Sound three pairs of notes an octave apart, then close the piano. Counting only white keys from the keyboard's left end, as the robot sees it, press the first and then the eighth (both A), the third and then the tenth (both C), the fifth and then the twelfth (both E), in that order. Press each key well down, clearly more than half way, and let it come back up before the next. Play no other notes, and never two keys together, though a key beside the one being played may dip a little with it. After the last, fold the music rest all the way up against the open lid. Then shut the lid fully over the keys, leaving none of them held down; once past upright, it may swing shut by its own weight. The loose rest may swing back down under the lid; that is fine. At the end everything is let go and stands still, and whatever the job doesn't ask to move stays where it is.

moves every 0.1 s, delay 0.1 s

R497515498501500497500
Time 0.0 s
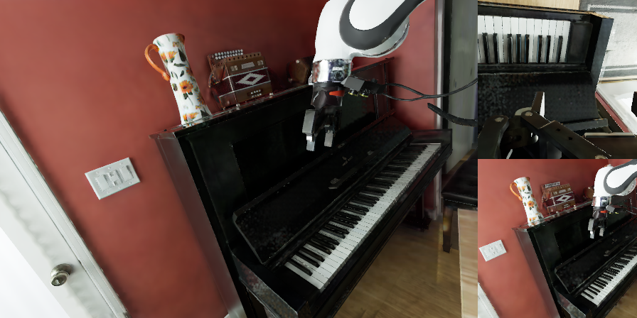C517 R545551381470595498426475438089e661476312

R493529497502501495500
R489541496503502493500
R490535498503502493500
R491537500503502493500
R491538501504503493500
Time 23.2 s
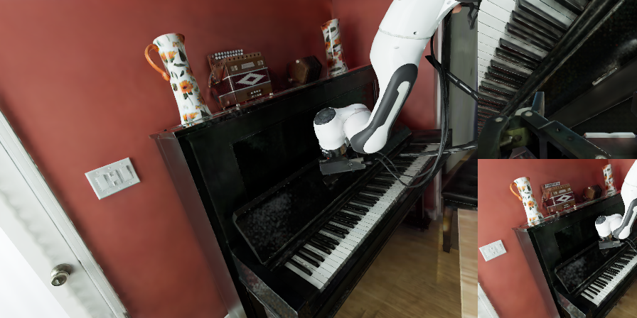C517 R589610453527585545409508540089e624477354

R495503497500500503500
R496503498
R498501499
hold
hold
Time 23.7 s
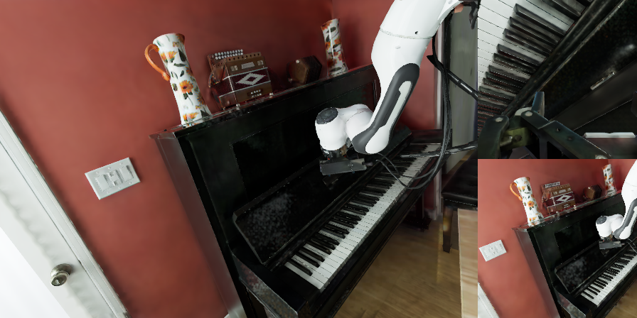C517 R588611452525586545409505540089e624477354

hold
hold
hold
hold
hold
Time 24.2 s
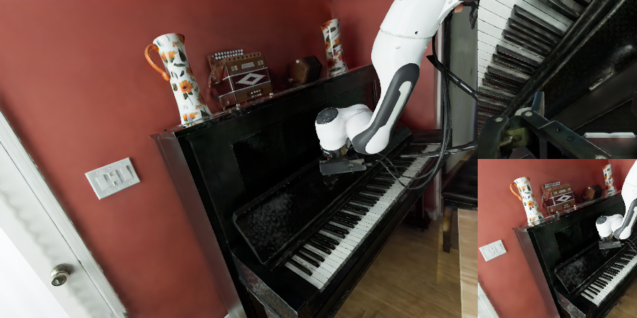C517 R588611452524586545409505540089e624477353

hold
R498483500500505507500
R496465499500510514500
R490450503500514519500
R487442506499515521500
R482452514497514520500
R478464521496513518500
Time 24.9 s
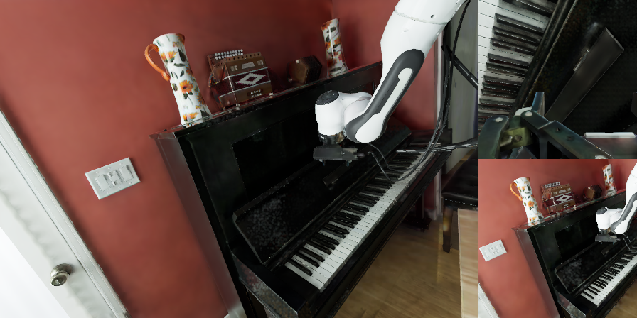C517 R584598454514590542417487554089e630475349

R478478525496511513500
R474497530496511512500
R471513533495513511500
R474519530495510509500
R475532528495510509500
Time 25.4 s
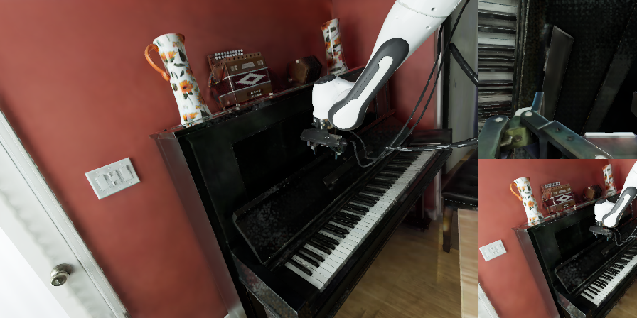C517 R576590461502593537433474569089e630475349

R476542524495511509500
R479543520496510509500
R484545518497507506500
R488544516498503503500
R492537514
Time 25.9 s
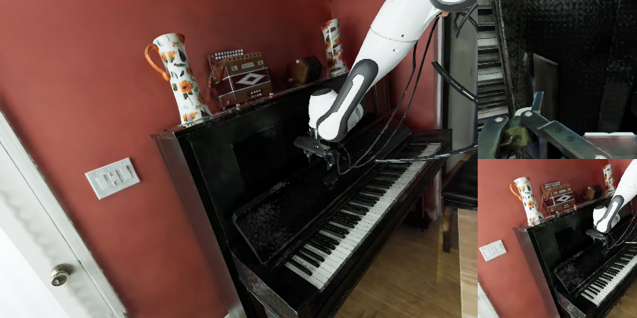C517 R570602465496595532446471579089e620479357

R494530512
R499522505
R501516501497499498500
R504511497495499497500
R506510493494499496500
